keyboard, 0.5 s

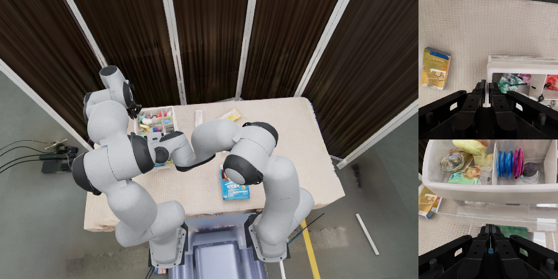R -312 1075 538, -32 81 50, 94 19 29, 1. L -417 985 682, -1 100 2, 98 1 18, 5. Camera 1226, -2 88 48, 100 2 0

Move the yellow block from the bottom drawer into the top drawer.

R> d6 s23 x1 L> x5
